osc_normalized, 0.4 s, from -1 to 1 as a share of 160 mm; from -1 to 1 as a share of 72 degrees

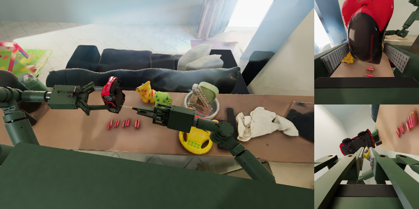R 394 124 203, 10 99 0, -43 4 -90, 14. L 423 265 224, 24 -95 -18, -97 -25 1, 84. Base. Head 8 57. Camera 118 12 698, 54 8 -84, 15 -99 0

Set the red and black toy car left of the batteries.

[-0.005, -0.001, -0.008, -0.067, -0.648, 0.000, 1.00, 0.000, 0.000, 0.000, 0.000, 0.000, 0.000, -0.66, 0.000, 0.000, 0.000, 0.000, 0.000]
